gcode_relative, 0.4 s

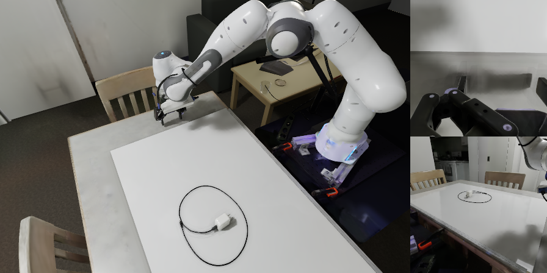R 520 -492 11, 0 1 -100, 100 0 0, 88. Camera 759 296 788, -32 -60 -74, -88 47 0

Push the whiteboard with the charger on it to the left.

G91 G1 X0.2 Y10.8 Z-6.9 A0.0 B0.0 C0.0 S87.6
